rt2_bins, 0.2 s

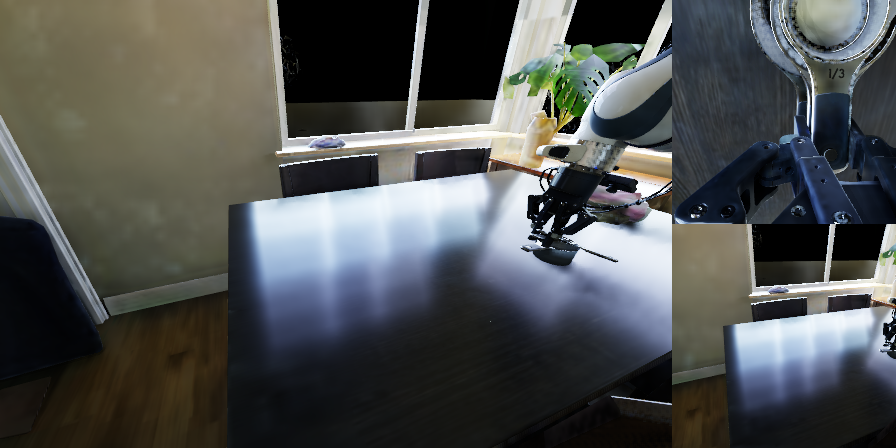R 535 -212 70, 4 25 -97, -98 19 1, 28. Camera 284 461 382, 79 -42 -45, -47 -88 0

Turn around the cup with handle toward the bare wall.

0 126 129 129 129 131 129 111
